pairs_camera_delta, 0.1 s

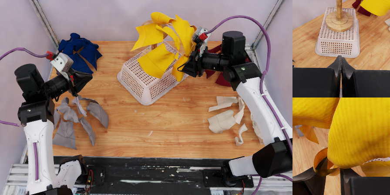R 132 -119 800, -85 -20 48, 47 -72 51, 21. L -205 -75 765, 71 -53 46, 70 61 -38, 0. Camera 951, -2 -51 -86

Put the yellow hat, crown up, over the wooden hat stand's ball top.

R: position x=-13 y=-35 z=+5 rotation rx=+0.9 ry=+1.9 rz=+1.4 grip=-21 | L: position x=+0 y=+0 z=+0
